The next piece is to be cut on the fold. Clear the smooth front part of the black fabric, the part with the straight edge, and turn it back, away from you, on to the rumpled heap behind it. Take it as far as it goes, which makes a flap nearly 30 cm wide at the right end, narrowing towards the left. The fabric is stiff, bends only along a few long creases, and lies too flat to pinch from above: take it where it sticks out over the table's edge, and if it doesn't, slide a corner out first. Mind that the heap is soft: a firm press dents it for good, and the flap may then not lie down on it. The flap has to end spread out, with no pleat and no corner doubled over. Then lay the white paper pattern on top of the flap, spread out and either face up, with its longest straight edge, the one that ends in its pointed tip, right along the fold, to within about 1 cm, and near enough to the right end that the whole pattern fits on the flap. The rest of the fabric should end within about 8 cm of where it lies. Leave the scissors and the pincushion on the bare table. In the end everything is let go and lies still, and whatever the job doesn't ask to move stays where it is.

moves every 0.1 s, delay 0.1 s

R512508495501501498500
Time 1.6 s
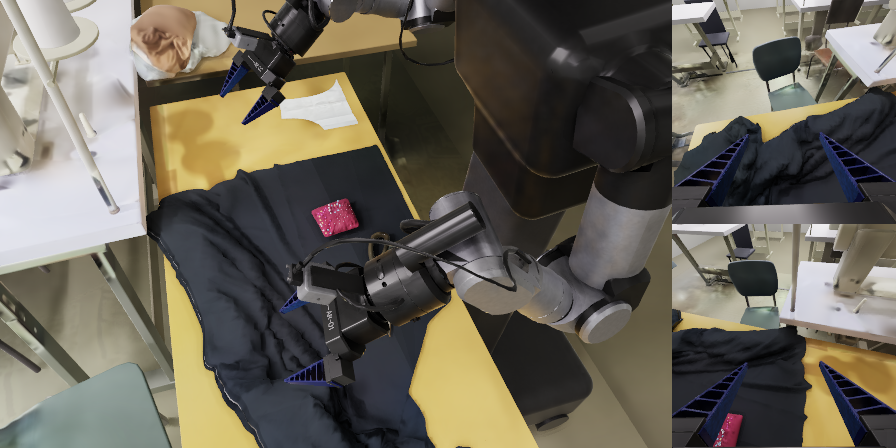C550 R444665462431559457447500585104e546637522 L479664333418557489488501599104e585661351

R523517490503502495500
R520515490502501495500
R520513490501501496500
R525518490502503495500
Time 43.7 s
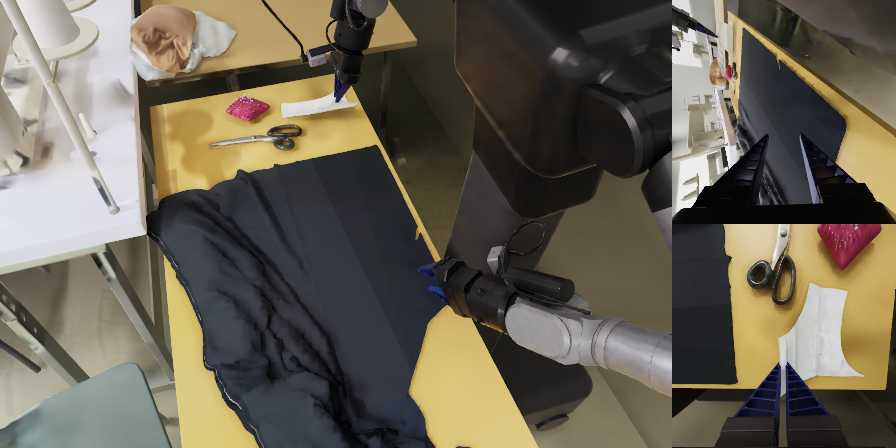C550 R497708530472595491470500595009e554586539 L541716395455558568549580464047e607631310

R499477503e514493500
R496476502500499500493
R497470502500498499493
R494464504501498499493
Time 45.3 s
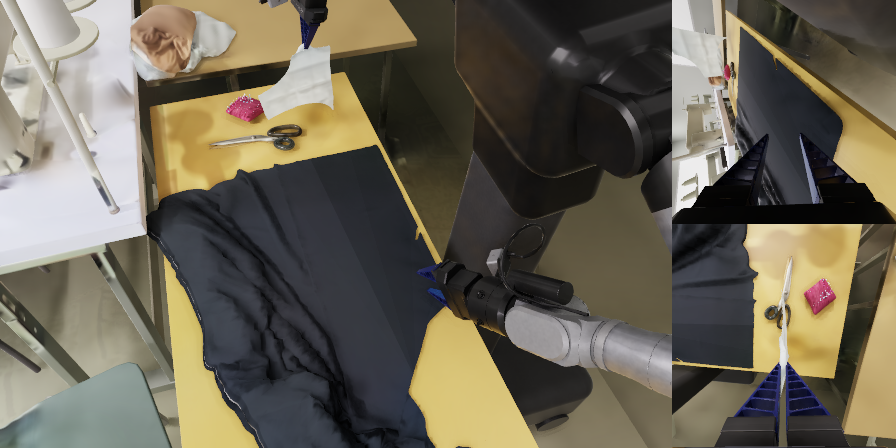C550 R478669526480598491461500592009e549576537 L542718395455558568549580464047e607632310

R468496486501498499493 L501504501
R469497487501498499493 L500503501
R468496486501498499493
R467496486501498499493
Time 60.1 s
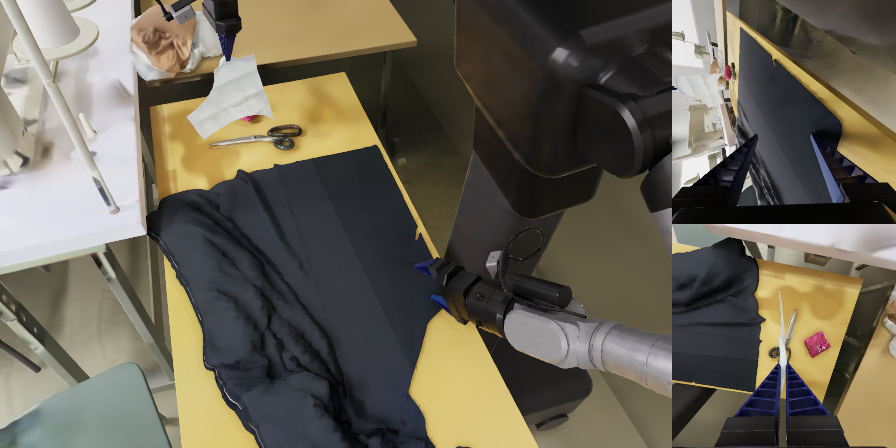C550 R437665506487599493454500589009e504573509 L542720396454557569547581465079e608634312

L516502503
L515502503
L513502503
L511502502
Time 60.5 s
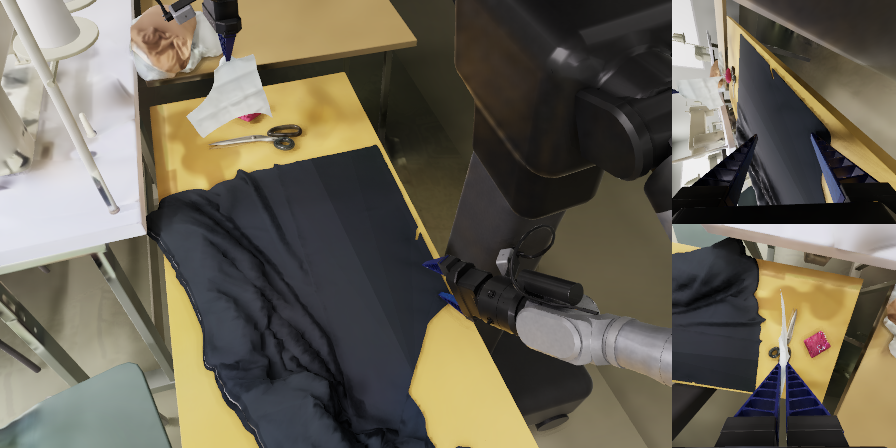C550 R437665506487599493454500589009e504573509 L547719397455557569548581465080e612633313

L508502501
L507502501
L508502501
L510502501
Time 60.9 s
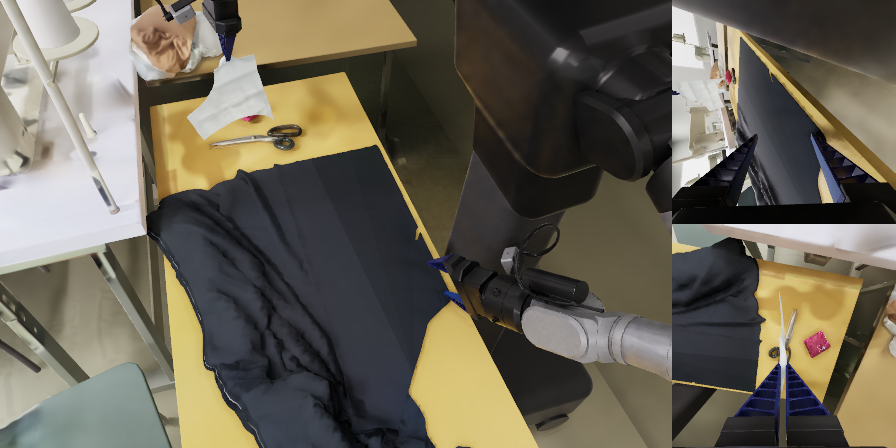C550 R437665506487599493454500589009e504573509 L549719398454557569548581465080e614633314

L509502501
L507502501
L505502500
L503502499
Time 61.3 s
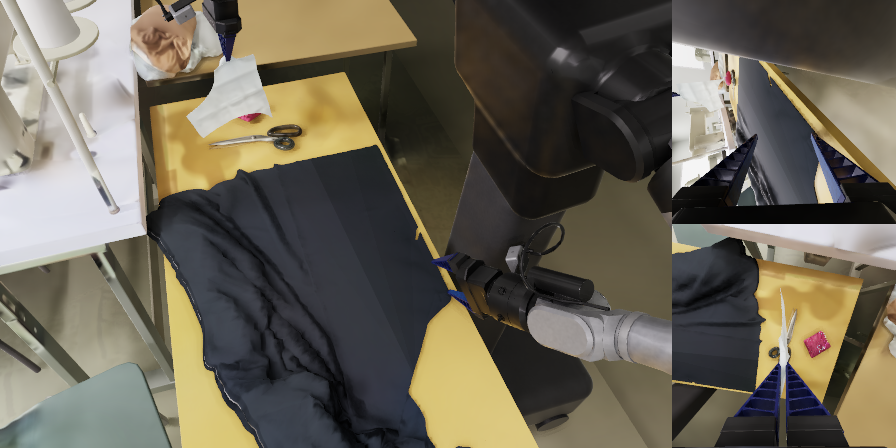C550 R437665506487599493454500589009e504573509 L551719399455557569548581465080e616633315

L503502499
L502502499
L502502499
L502502499
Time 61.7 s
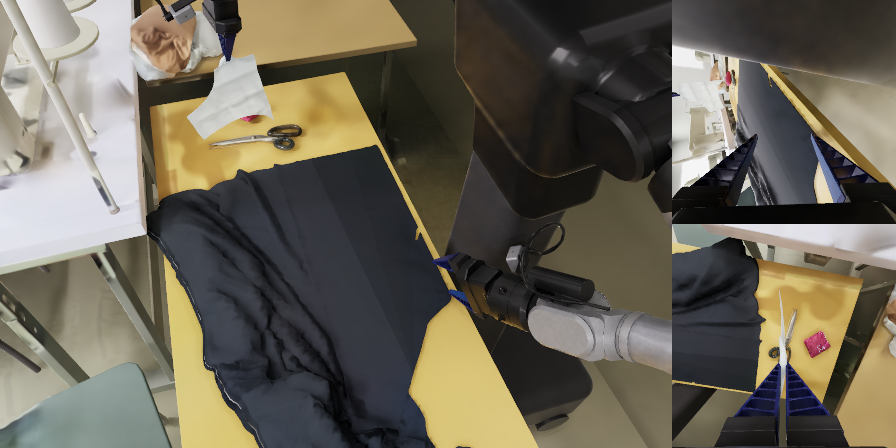C550 R437665506487599493454500589009e504573509 L551719399455557569548581465080e616633315

L502502499
L502502499
L502502499
L502502499
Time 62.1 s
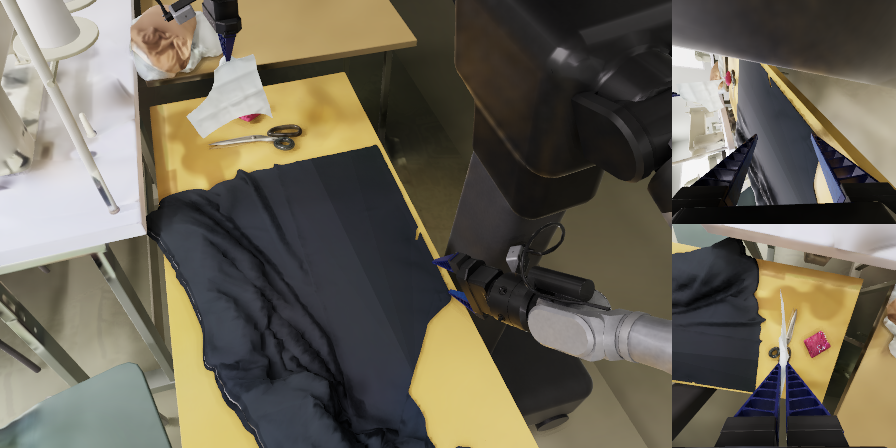C550 R437665506487599493454500589009e504573509 L551719399455557569548581465080e616633315

L502502499
L502502499
L502502499
L502502499
